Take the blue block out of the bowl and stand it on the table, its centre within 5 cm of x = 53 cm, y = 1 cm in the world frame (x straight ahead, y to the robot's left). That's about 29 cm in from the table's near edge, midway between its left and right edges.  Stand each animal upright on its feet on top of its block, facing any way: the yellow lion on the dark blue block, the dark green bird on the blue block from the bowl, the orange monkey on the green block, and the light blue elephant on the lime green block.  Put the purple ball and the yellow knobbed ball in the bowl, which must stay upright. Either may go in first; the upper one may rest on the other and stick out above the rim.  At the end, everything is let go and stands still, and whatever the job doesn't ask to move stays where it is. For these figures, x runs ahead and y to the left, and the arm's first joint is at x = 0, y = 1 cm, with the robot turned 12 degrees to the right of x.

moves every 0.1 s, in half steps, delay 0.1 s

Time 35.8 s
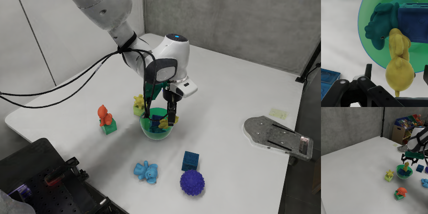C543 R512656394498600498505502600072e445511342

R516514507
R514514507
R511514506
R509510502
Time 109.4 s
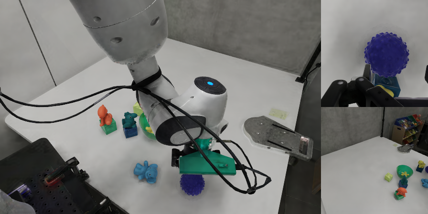C543 R528654334500600499400500504075e460499308

R507510505
R501504504
hold
R498494500
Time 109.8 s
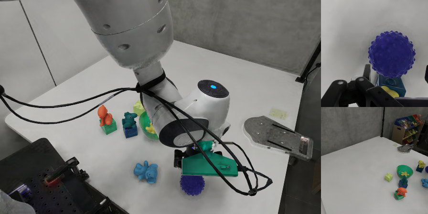C543 R529656334500600500400500504075e462502309

R498494498
R498494498
R496494499
R496494499
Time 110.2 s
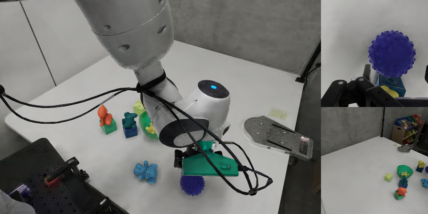C543 R529656335500600500400500503075e462502309

R496494499
R496494499
R496494499
R496494499
R496496499
R493498497
R493498497
R493500497
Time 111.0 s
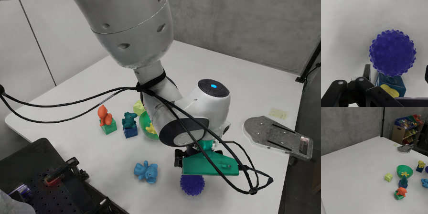C543 R529656335500600500400500503075e462501309

R496500499
hold
hold
hold
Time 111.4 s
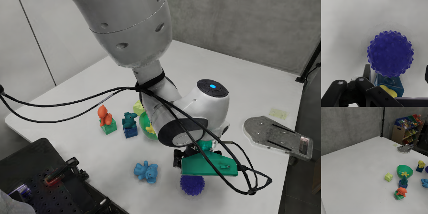C543 R529656334500600500400500503075e462501308

hold
R502516500498500500512
R504532499498500500512
R504550499498500500509
R506564499
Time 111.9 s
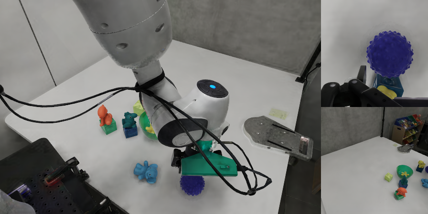C543 R528656334499600500400499503087e462501309

R510568500
R515560503
R519554504
R522546506
